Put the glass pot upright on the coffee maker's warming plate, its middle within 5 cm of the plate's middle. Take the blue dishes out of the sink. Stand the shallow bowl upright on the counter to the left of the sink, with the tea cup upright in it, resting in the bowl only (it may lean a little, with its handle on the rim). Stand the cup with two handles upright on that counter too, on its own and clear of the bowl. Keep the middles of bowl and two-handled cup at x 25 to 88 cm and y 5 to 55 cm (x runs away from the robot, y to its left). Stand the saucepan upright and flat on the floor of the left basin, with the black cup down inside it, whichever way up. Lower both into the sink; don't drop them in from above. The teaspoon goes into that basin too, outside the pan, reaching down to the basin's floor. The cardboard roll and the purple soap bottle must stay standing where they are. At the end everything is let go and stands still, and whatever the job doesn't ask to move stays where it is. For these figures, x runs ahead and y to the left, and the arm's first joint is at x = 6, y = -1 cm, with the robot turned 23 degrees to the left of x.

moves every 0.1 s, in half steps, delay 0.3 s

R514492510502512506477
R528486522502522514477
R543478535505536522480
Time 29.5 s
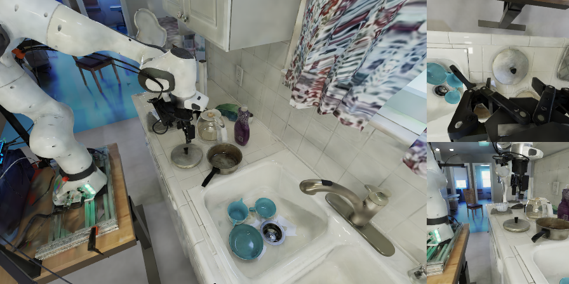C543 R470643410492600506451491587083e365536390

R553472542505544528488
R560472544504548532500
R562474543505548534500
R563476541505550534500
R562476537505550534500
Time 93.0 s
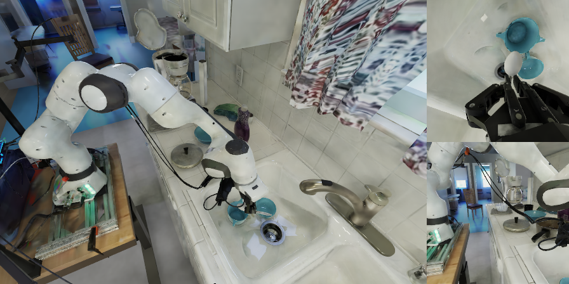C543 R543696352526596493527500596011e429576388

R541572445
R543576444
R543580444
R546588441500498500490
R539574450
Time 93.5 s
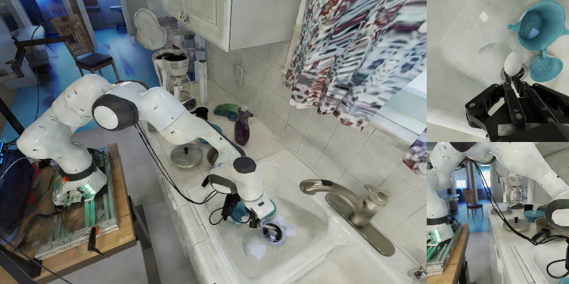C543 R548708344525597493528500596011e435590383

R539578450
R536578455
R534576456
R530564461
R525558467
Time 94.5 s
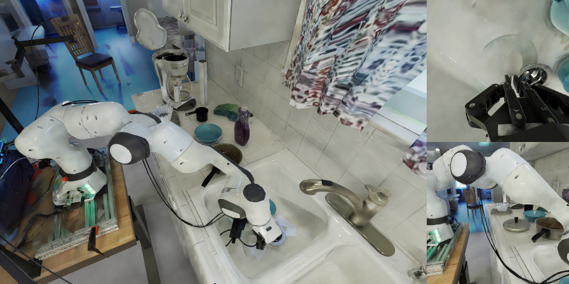C543 R555727335524597493528500596011e438614376

R508530480
R507530481
R505532482
R503530482
R503526482
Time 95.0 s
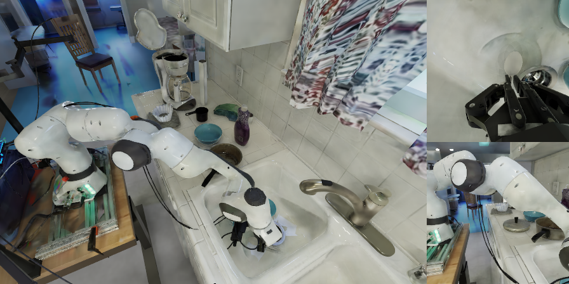C543 R556731335524597494527500596011e438620375

R503520482
R503516482
R501514483
R501514483
R500514485
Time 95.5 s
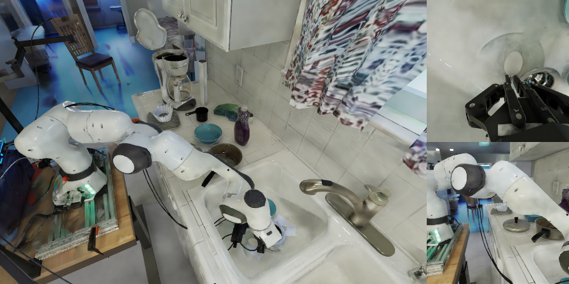C543 R556733335524597494527500596011e438623375

R499510490
R501506496
hold
hold
hold
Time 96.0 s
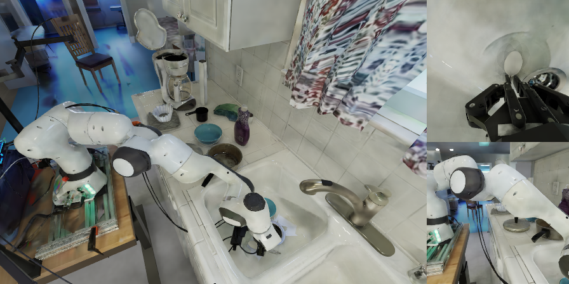C543 R556735333525597493528499596011e438625374

hold
hold
R498500501500500500518
R498500501500500500518
R498500501500500500517
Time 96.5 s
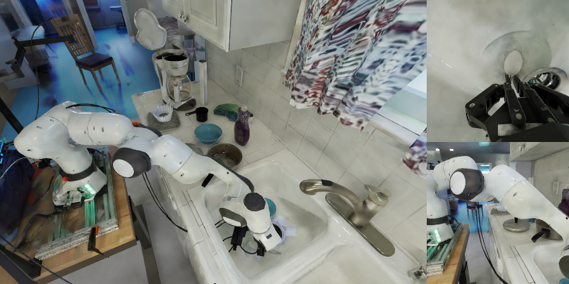C543 R556735333525597493528500596011e438626374

R498500501500500500510
hold
hold
hold
hold
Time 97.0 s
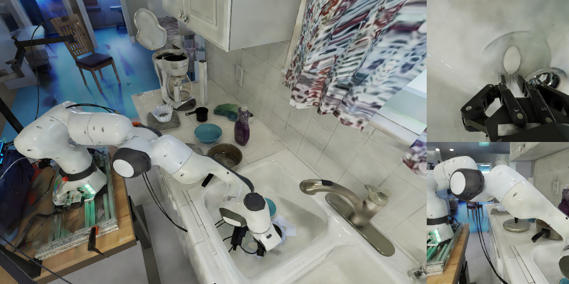C543 R556735333525597493528500596028e438625374

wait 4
R498460501500498500500
R496424501500496500500
R494392513505480503510
R486372523508462506510
R474376536511450509508
R459386542512446513500
R443404545513444515500
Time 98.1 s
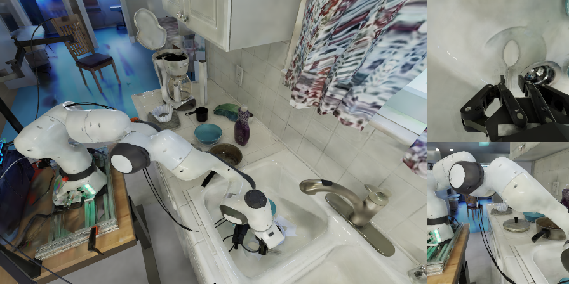C543 R558725333526596495523499597038e438617373

R433416547512442513500
R422432552512442513500
R414442553514442512500
R408462559514442512500
R408476561512446511500
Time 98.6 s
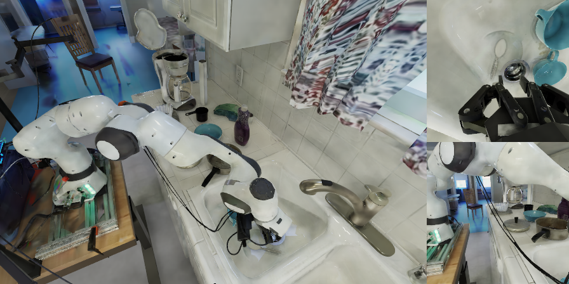C543 R553707341521597509491493599038e435599371

R423486548509458508500
R437502539508464506500
R449512531506470506500
R457516522506474504500
R466516517506478504500
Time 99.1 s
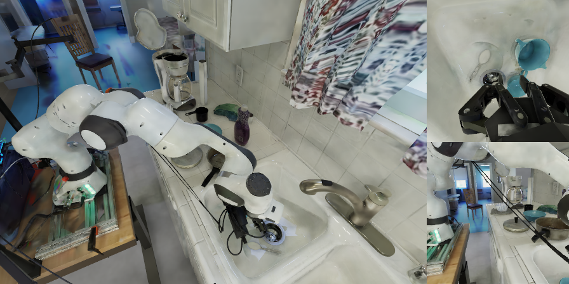C543 R541703351512597520463486592038e431588370

R473510509505482503500
R482506504505486503500
R487508498504488501500
R491510497503490501500
R492514496503492501500
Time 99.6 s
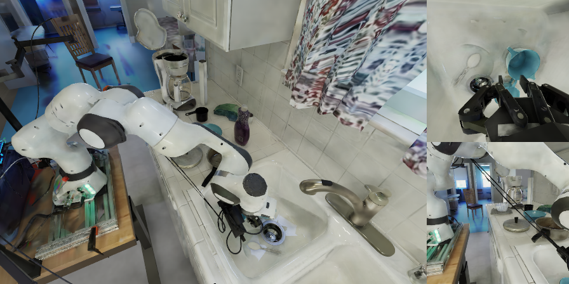C543 R536707356507597523453483587038e431586370

R497518497503492501500
R499516496503492501500
R500514494503494501500
R501510491503494501500
R503506491
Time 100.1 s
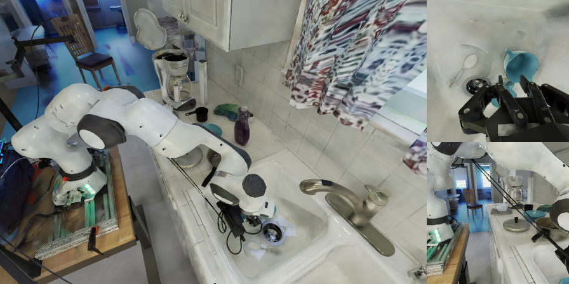C543 R535709357506597524451482585038e431586370

R505504490
R505504490
R505504490
R506504492
R505504496
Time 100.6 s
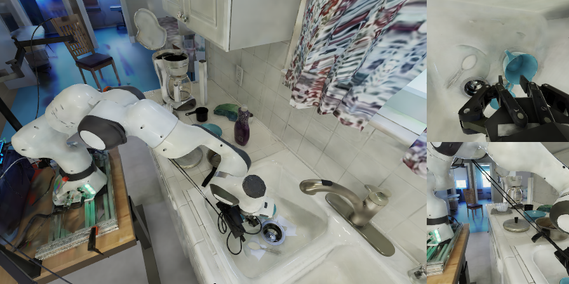C543 R534710357505597524449481584038e431587369

R504502501
R503500503
hold
hold
hold
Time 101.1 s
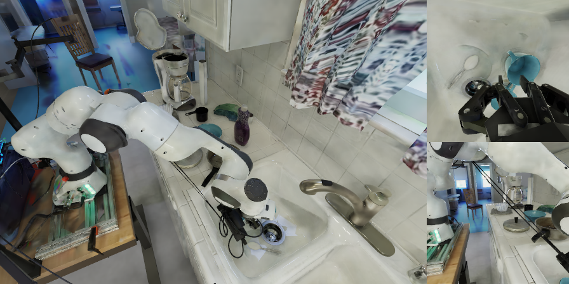C543 R535711356504597525448481584038e432589368

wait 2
R500520506
R499536509
R499544511
R506548511
R511544507
R516538505498502494500
R516532503498502494500
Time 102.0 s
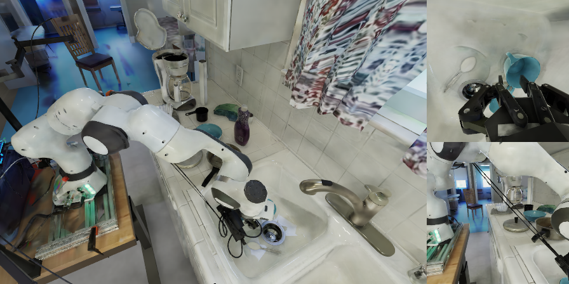C543 R534715358502597526448479583038e432591368

R517528501498502494500
R517524501498502494500
R517524501498502494500
R516524503498502492500
R515520501496502493500
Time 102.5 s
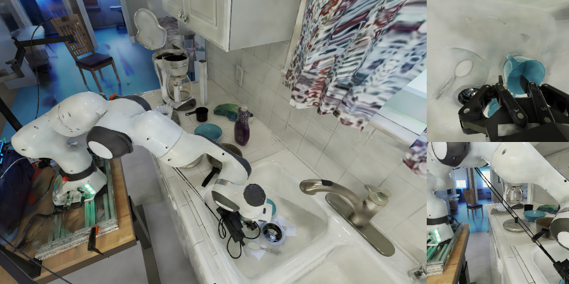C543 R534720359502596526449478583038e434595369

R515514500496502495500
R513508500496502495500
R514506498498502494462
R511506496496502495462
R511506496498502494464
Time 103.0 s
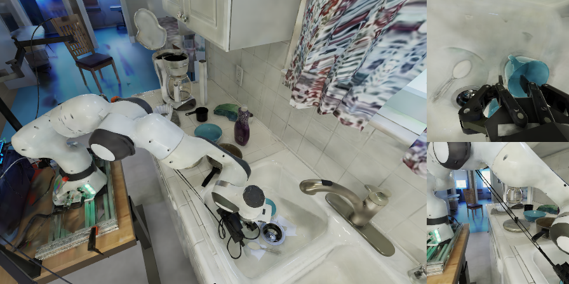C543 R534723360502596526448479583038e434597369

R510506497499502496473
R506504498499502498482
R504502499499500498490
hold
hold
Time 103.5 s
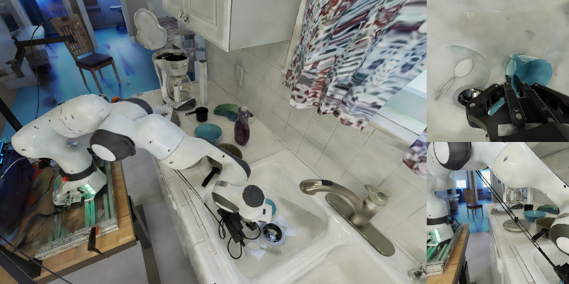C543 R535723359504597525449480584004e434597369

hold
hold
hold
hold
hold
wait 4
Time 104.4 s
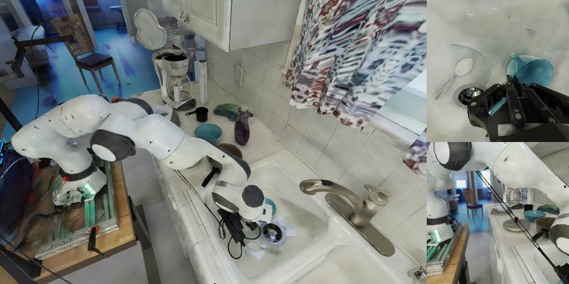C543 R536723360505597525448481583004e434596369

R497474499
R495448497
R489402497500498500496
R480360498501494502496
R463330503501490504496
R454362506502492508496
R442360508502490508496
R433360509502488508496
R428348510502486508496
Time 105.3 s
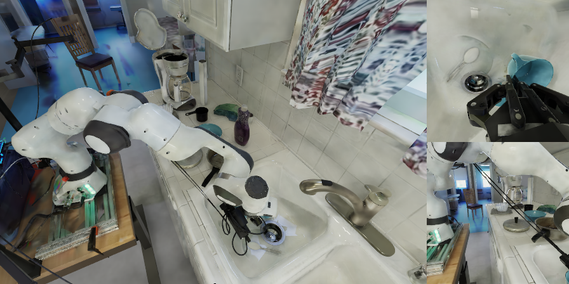C543 R539705358508597524446484582004e431587370

R421336517503484510496
R427374515501486508496
R423374521501486508496
R414378534501484508496
R405368545501482508496
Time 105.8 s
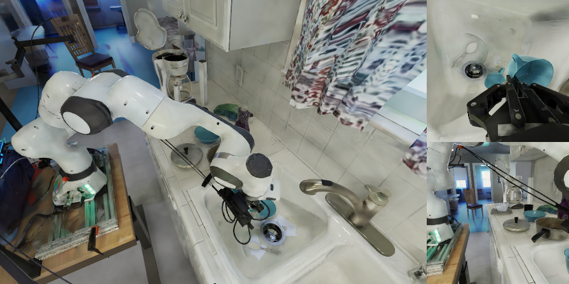C543 R535681359506597525440483578004e423572372

R391368566499480509496
R404402556499486509496
R395412567498486507496
R395436571496486508496
R393448578496484508496
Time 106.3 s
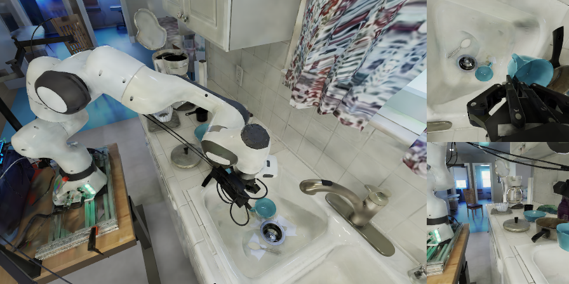C543 R526660366504596527434482573004e414559376

R393454580498484507496
R408464561498488507496
R410470560497490505496
R411474564497490505496
R409476575497488505496
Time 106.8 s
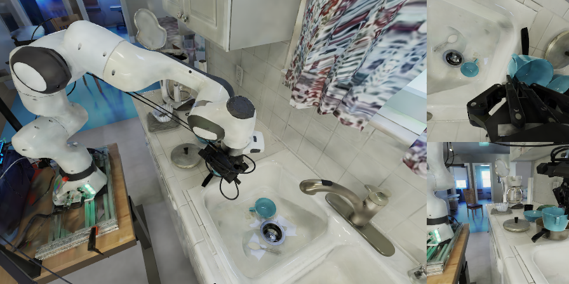C543 R515652379501596527428482567004e403550382

R423480562499490503496
R422480565499490503496
R421484567498492501496
R417486575498490501496
R429486560497492499496
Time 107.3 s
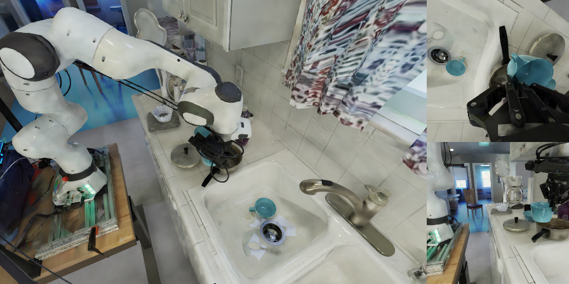C543 R506650391497596527425480563004e395544386

R427486561497492499496
R426488564497492499496
R420490572496490499496
R430490558496492499496
R429490560496492499496
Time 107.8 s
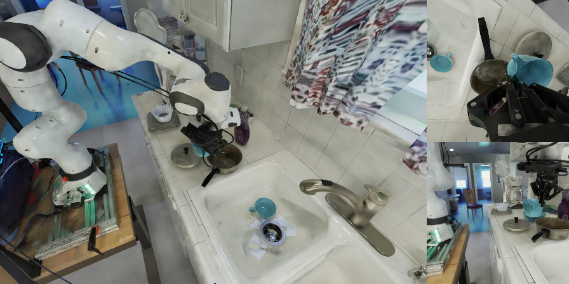C543 R497649403495596527421480558004e388541390

R428492563497494499496
R424494571497494499496
R434494555496496499496
R432498555496496499496
R428500559496496499496
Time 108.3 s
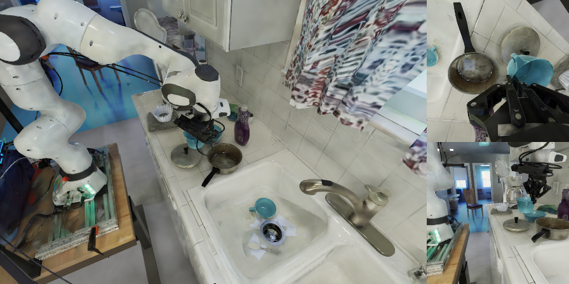C543 R489648416494596527417480553004e382539393

R425504568496496501496
R435504552494498500496
R435508554494498500496
R434514555494498500496
R428520565494498500496
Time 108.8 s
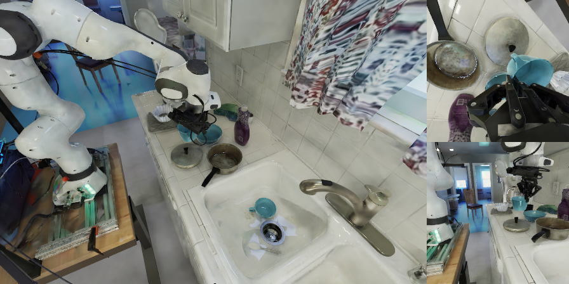C543 R480649429492596527414480547004e376537396

R438516549
R438522549494500500496
R436528550494500500496
R434534555496498499496
R442528542
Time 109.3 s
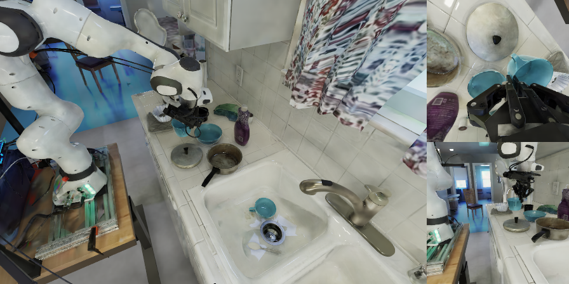C543 R472653441491596526412480543004e373537399

R447536538494500500496
R453540530494500500496
R457546529
R463538522
R471540515
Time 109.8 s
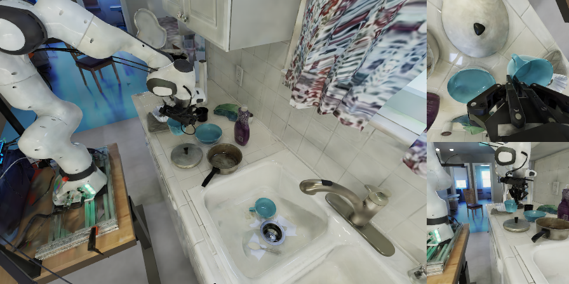C543 R465659450491596526410481539004e373537400

R479536507
R482536504
R484534503
R484530503
R485520505
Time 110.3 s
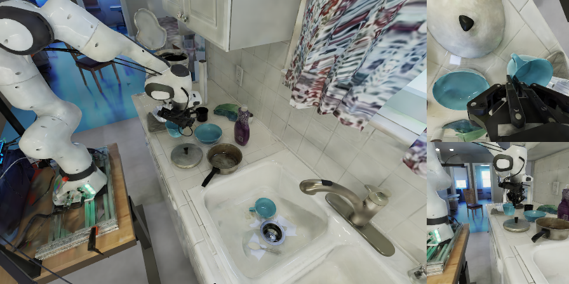C543 R462666453491596525410481539004e375537401

R484518503
R484518503
R484520503
R484520501
R484514501
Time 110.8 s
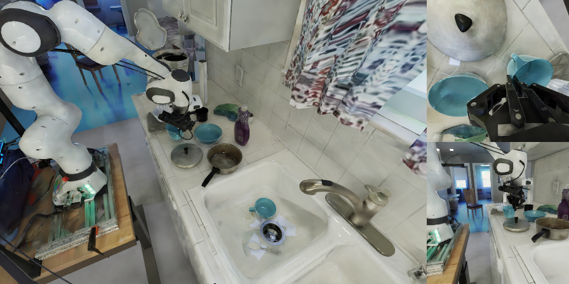C543 R462670454491596525410481539004e378538401

R484508501
R484504501
R484502501
R484502501
R485500500
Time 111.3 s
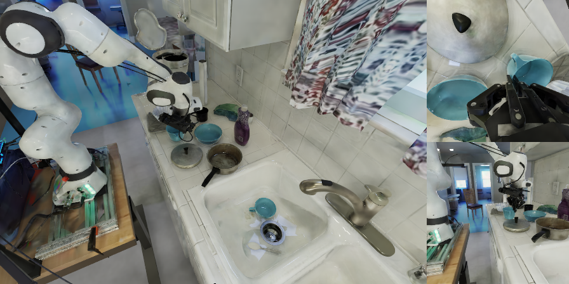C543 R462672454491596525410481540004e380539402

R491498497
R494498494
R495498491
R495498491
R495498491
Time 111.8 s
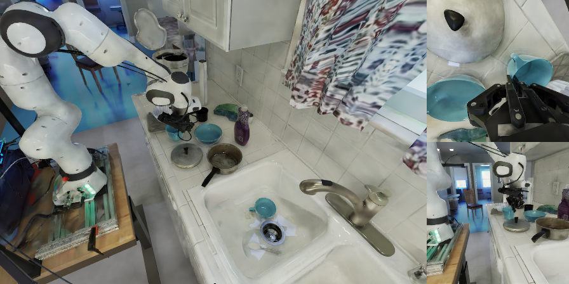C543 R460673455490596525411481540004e379539402

R498498492
R498498494
hold
hold
hold
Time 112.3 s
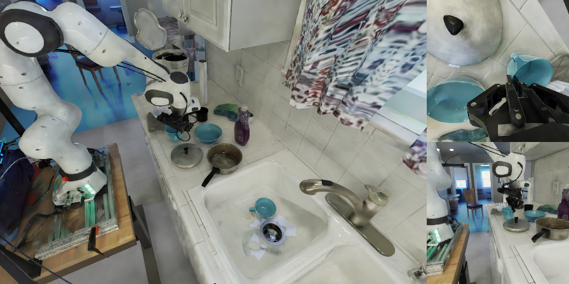C543 R460673454491597524411481541004e379538402

hold
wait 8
R503500501501498502524
R503500501501498502524
R501500502501498502523
R501500502501498502514
